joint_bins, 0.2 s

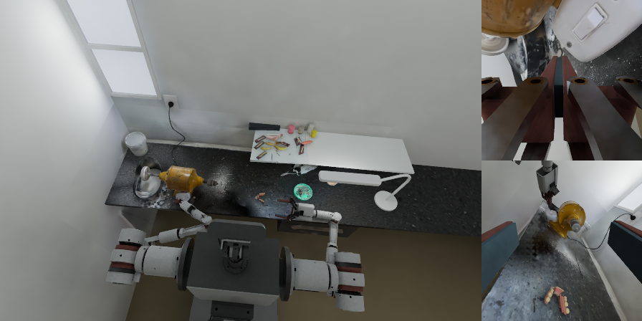R joints 103 -74 -83 -76 104 96 -133, 389 -183 141, 7 100 0, 71 -5 71, 76. L joints -97 -78 164 -116 50 132 -19, 406 368 76, 51 67 -54, -18 -53 -83, 0. Camera -186 -13 1389, 57 3 -82, 8 -100 2

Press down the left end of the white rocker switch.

128 128 128 128 128 128 128 248 136 118 113 135 142 114 141 0
